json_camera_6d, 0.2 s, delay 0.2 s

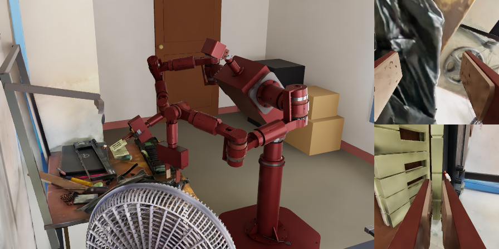R -348 83 2125, -83 55 -14, -44 -77 -46, 5. L -60 222 1608, 1 94 34, 74 22 -64, 48. Base. Head 0 63. Camera 876, 0 -94 -34
{"right": {"position": [-0.348, 0.083, 2.125], "rotation": [0.358, 0.318, -0.878, -0.435, -0.775, -0.458], "gripper": 0.005}, "left": {"position": [-0.060, 0.222, 1.608], "rotation": [0.675, -0.258, 0.692, 0.738, 0.225, -0.636], "gripper": 0.048}, "base": [0.000, 0.000, 0.000], "head": [0.000, 1.098]}

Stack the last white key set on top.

{"right": {"position": [-0.347, 0.087, 2.127], "rotation": [0.358, 0.318, -0.878, -0.435, -0.775, -0.458], "gripper": 0.000}, "left": {"position": [-0.060, 0.222, 1.608], "rotation": [0.675, -0.258, 0.691, 0.738, 0.225, -0.637], "gripper": 0.048}, "base": [0.000, 0.000, 0.000], "head": [0.001, 1.100]}
